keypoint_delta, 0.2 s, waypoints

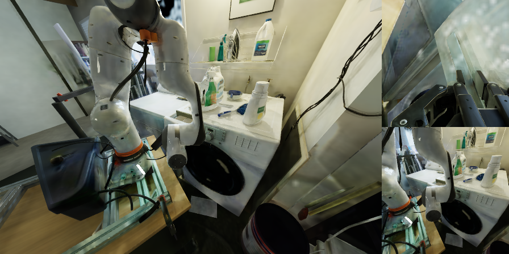R -134 468 564, -19 40 90, 71 -57 41, 22. Camera 446, -3 56 83, 100 6 0

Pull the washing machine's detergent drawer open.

R490504481495502496489509495
